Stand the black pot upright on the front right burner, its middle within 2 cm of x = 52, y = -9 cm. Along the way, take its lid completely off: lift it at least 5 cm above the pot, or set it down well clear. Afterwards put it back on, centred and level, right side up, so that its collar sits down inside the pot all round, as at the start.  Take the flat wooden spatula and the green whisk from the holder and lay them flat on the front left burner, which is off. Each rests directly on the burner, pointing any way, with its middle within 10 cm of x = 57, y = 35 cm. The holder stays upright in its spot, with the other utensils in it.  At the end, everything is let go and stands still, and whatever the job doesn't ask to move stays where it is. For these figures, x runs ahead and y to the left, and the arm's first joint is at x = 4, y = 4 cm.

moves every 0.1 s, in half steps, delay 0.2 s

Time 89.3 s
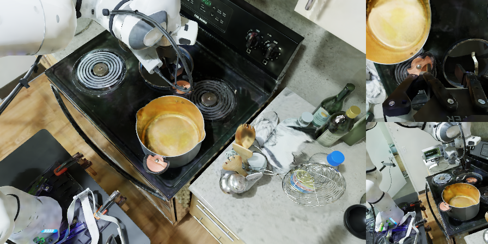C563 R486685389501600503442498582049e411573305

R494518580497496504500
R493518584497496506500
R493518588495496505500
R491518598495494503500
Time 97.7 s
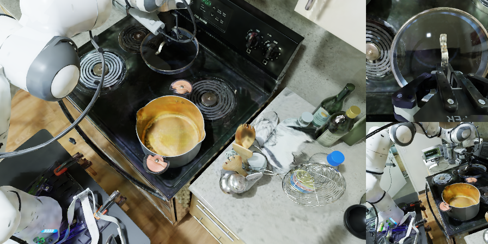C563 R484697433503600498434503575013e423600334

R478370444501490508490
R479376410499484508490
R481404386501480508490
R477432369501480508490
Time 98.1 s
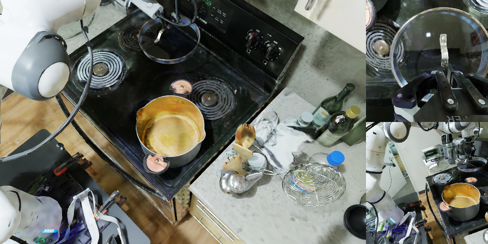C563 R485681431504600499433504574013e421594330

R472456362501480508490
R468468394501484506490
R465474400503484507490
R463476399505482505490
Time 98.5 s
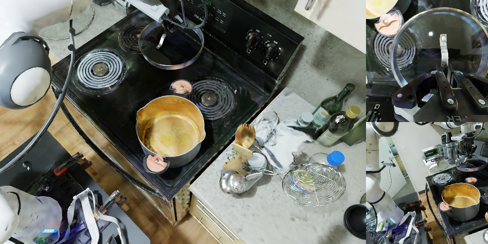C563 R487674417502600497427504569013e418586321

R466476390505480505490
R470472406506484503490
R470470402506486503490
R469470400506484503490
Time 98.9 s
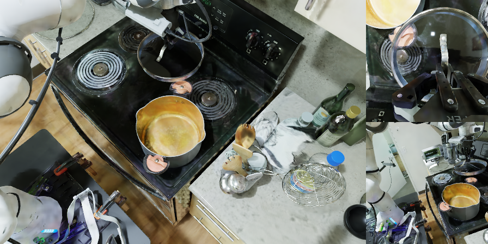C563 R487676405501600497423503563013e416580314

R470472390506482503490
R471472409506484503490
R472472405506484503490
R473474401506484503490
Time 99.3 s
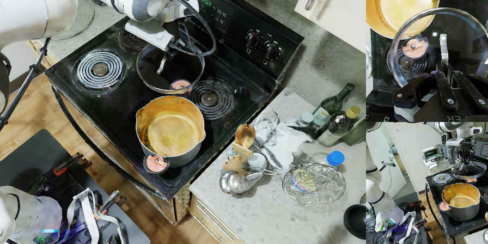C563 R487676393501600497419503558013e412575307

R472476393506482501490
R473476413508486501490
R471476409508484501490
R470476404508484501490
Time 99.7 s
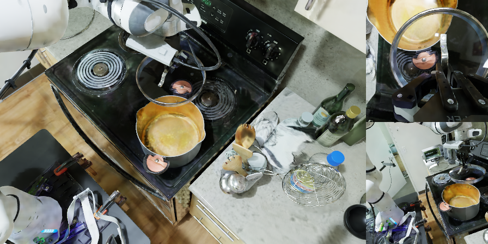C563 R488676381501600497415502553013e409571301

R472478395506482501490
R471476415506486501490
R471476413506486501490
R472478419508484501490
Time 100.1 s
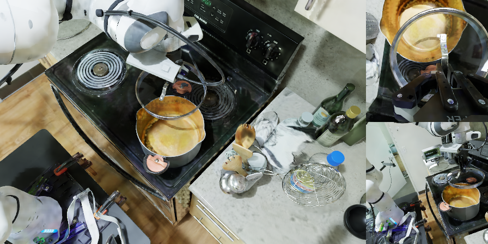C563 R488676369500600497412502547013e405568296

R472478419508484501490
R473480423508486501490
R473478439508488499490
R471478449508490499490
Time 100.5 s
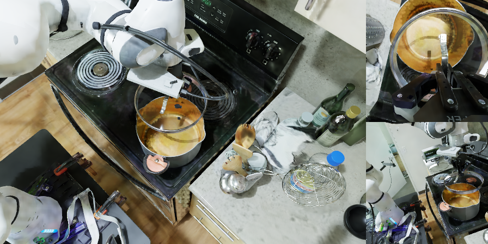C563 R488677359500600497409501542013e401567291

R472478459506492499490
R473480464506492501490
R475480466506492501490
R477480468506492499490
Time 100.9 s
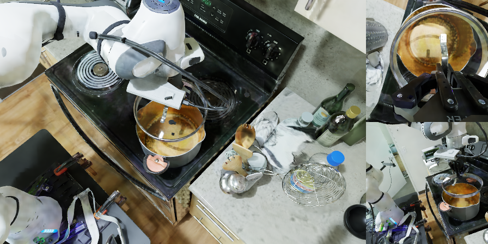C563 R488677352500600497408501539013e398566288

R477480468506494499490
R477480468506494499490
R476478472506494499490
R477478476506494499490
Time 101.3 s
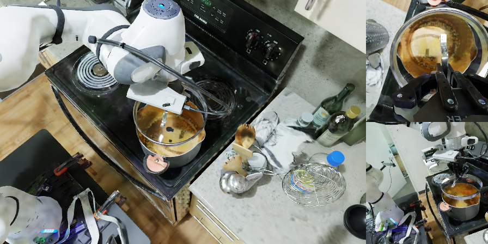C563 R488677349500600497407501537013e397565287

R478478483506496499490
R478478487506496499490
R477480488506496499490
R477480488506496499490
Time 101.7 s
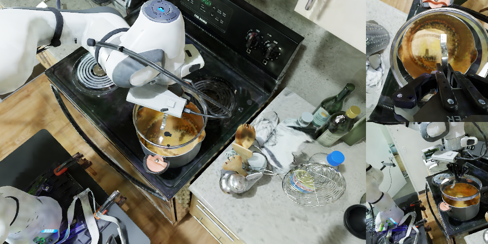C563 R488677347500600497407501536013e396565285

R479480491506498499490
R485482494
R490486498
R496492501
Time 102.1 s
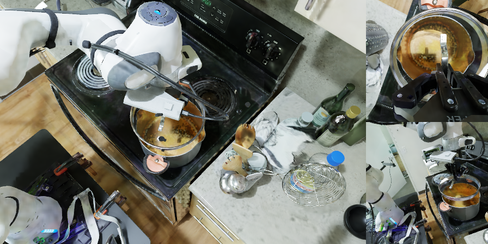C563 R486675346500600499406500535013e394565284

R501500504
R505504505
R506506503
R506506503
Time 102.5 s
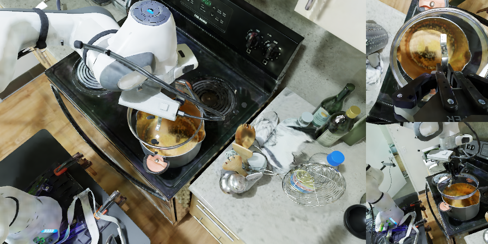C563 R484673346501600501406500534013e391564282

R508508503499500504490
R508510503501500508490
R512516504504500515490
R518520503507500523490
R522520501508500528490
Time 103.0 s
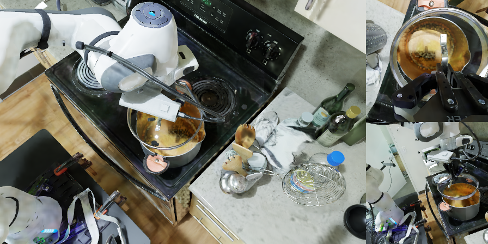C563 R484675346499600502406499534013e392564283

R522520499506500529490
R520526499503498521490
R516532500500498514490
R510536503498498510490
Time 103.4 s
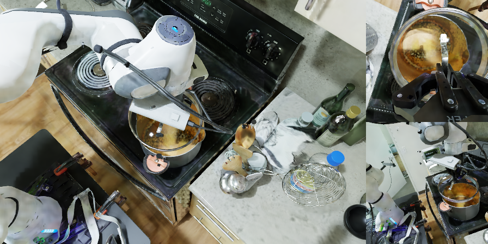C563 R486678345489599507407487535013e397565285

R505536505497500508490
R510526503
R512518504
R522508501
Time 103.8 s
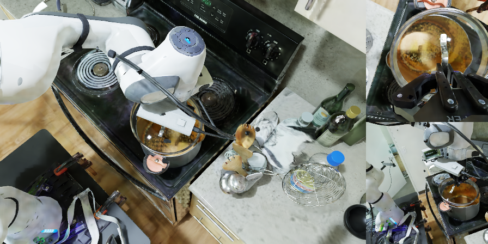C563 R487684345485599507407483534013e402566288

R531502497
R529502496498500498490
R525504498499500496490
R512510502496500489490
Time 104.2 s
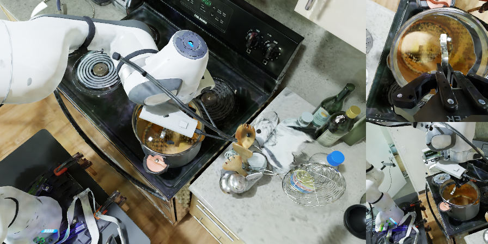C563 R488686345485599506408483534013e404567289

R504514503491498482490
R494520501489498480490
R488522500487500476490
R488514498489502482490
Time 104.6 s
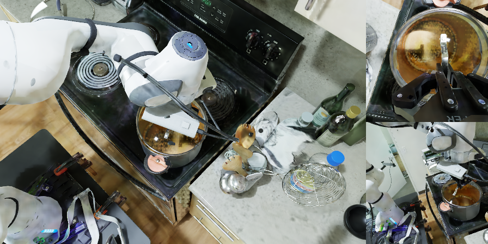C563 R490688345489599506407488534013e404567289

R486508496492502487490
R486504496494504489490
R487504494493504491490
R487504494493502493490
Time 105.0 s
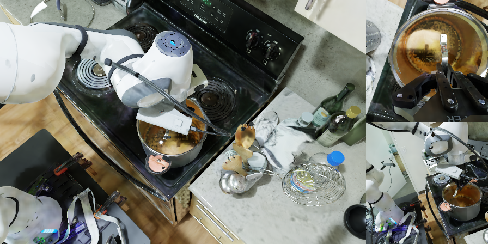C563 R489691346496600503406495533013e403567289

R486506496495502495490
R486510496495502495490
R486508496494502497490
R486508496494502497490
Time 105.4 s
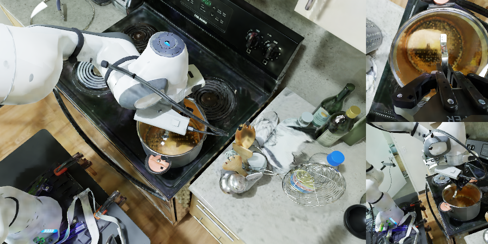C563 R489692346499600502406498533013e403567289

R487506494494502497490
R489504494494502499490
R489504494494502499490
R489504494494502499490
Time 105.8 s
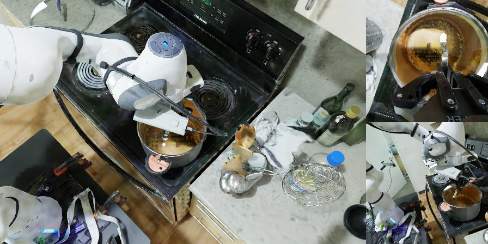C563 R489693346499600503406499533013e402567289

R489504494
R489504494
R490504497
R492504497
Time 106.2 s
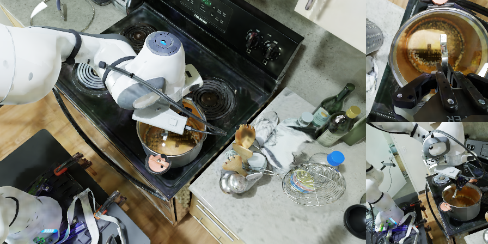C563 R488693346500600501406500534013e402567289

R495504495
R497504495
R497504495
R497504495500500502514
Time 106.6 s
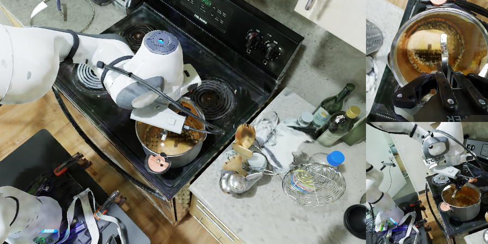C563 R488693346501600500406500534013e402567289

R496504497500500502513
R496504497500500502513
R502500500500500500505
R508494503
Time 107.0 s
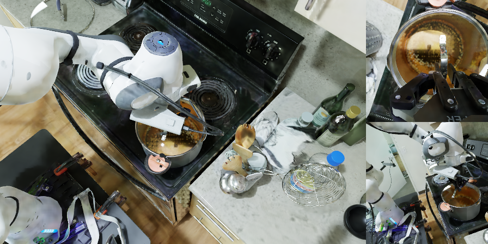C563 R487694345500600500406500534024e402567289

R510492503
R510494503
R508494503
R508496503
R506498503
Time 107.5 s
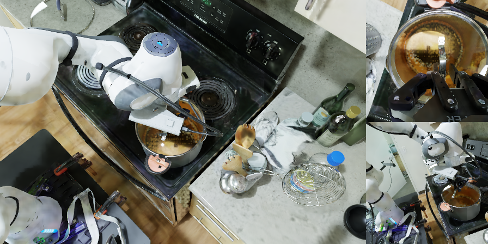C563 R486694345500600500406500534027e401566289

R504500501
R504490501500500500526
R502478500500500500526
R502446498500500500524
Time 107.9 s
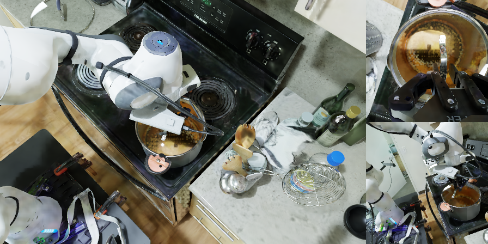C563 R487693346500600500406500534028e401566289

R501414494500500500515
R521390481504502499540
R542378466507504495534
R560406452509506493532
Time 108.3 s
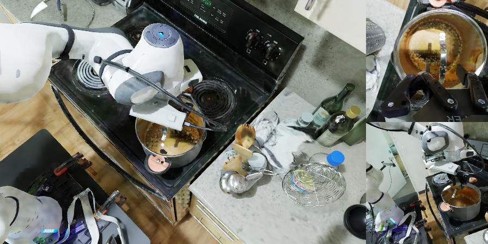C563 R488686346501600501406500535055e399566287

R569438444511504494523
R571468444511504494514
R573486448513504494505
R576494455515504492500
